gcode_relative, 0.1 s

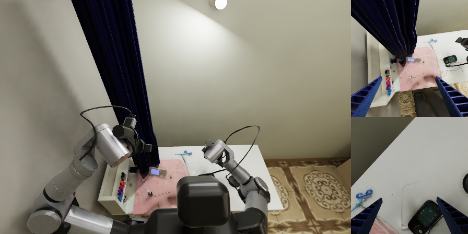R 485 -216 119, 40 -18 -90, -69 -71 -16, 103. L 340 217 528, 56 -10 -82, -17 -99 0, 103. Camera -96 56 1184, 68 -2 -73, -5 -100 -1

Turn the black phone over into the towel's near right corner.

T1 G91 G1 X-3.7 Y3.7 Z-7.2 A0.4 B1.0 C-1.5 S103.4
